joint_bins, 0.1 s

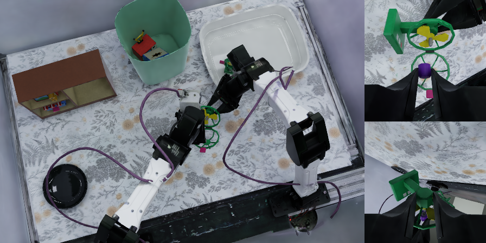R joints 13 116 94 -62 -35 62, 357 -97 134, -4 58 -82, -74 -57 -37, 28. L joints -47 99 88 -40 -1 -29, 294 -31 190, 45 -45 -77, -38 -88 29, 20. Camera 57 88 1387, 22 -6 -97, -27 -96 0

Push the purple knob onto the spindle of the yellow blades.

128 128 128 128 128 128 0 128 130 129 129 128 128 0
